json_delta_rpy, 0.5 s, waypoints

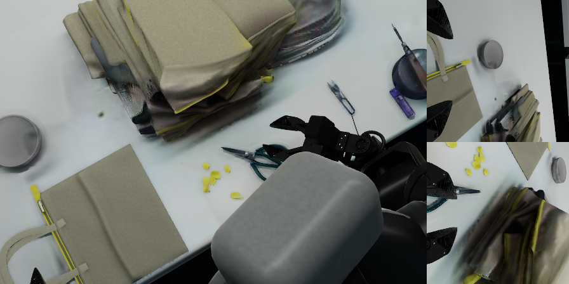R 258 -153 75, 57 46 -68, 64 -77 1, 45. L 270 439 213, 75 -33 -58, -39 -92 2, 92. Camera 160 56 1106, 14 -8 -99, -50 -87 0

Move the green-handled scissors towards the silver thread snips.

{"right": {"position": {"x": -15.2, "y": 59.2, "z": -38.7}, "rotation": {"roll": -0.1, "pitch": 1.6, "yaw": 3.2}, "grip": 0.47}}
